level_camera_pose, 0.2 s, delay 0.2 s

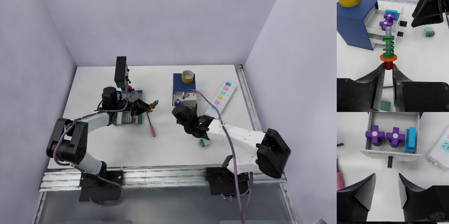R 89 803 460, -6 54 84, 100 0 7, 43. L -97 790 493, 97 14 22, 22 0 -98, 16. Camera 954, 1 86 51, 100 -1 0
R522701365494554584600500507043 L476697373597514522522500402016

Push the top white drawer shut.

R523702366501550586600499499043 L476697373597514522522500402000
